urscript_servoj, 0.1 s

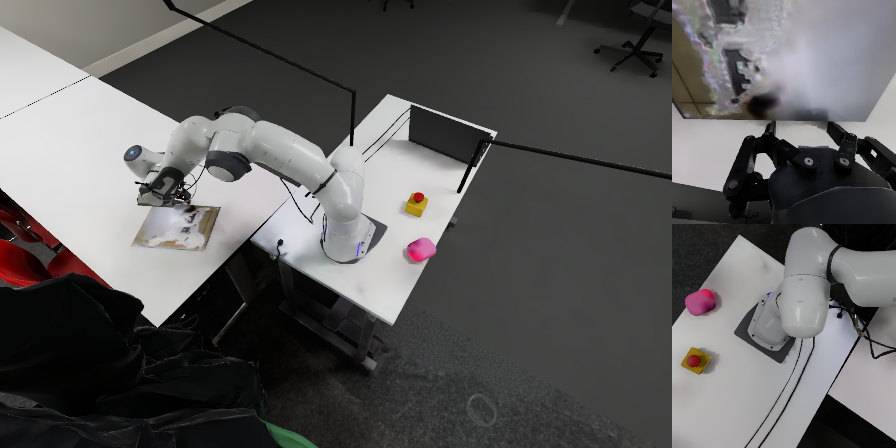R joints -63 57 -13 -80 -1 138 81, 711 176 -19, 10 -19 -98, 88 47 0, 88. Camera -336 568 1052, 32 -50 -81, -84 -54 0
servoj([-1.0977, 0.9969, -0.2321, -1.4028, -0.0099, 2.4087, 1.4194])
rq_move(0)

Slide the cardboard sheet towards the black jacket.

servoj([-1.0826, 0.9928, -0.2246, -1.4127, -0.0205, 2.4186, 1.4045])
